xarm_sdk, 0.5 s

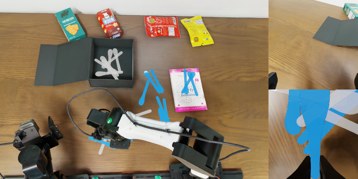R 150 14 43, -6 -9 -99, 98 -22 -4, 11. L 211 304 135, 89 25 -39, 30 -95 8, 90. Camera 31 45 924, 33 -10 -94, -11 -99 7
right.set_servo_cartesian([149.5, 14.2, 43.3, -177.8, 5.8, 77.7])
right.set_gripper_position(105)
left.set_servo_cartesian([211.2, 303.8, 135.0, 168.5, -66.4, 28.1])
left.set_gripper_position(850)

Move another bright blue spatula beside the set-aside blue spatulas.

right.set_servo_cartesian([160.1, 28.8, 90.4, -179.4, 1.2, 77.1])
right.set_gripper_position(0)
left.set_servo_cartesian([211.3, 303.8, 135.2, 168.6, -66.5, 28.0])
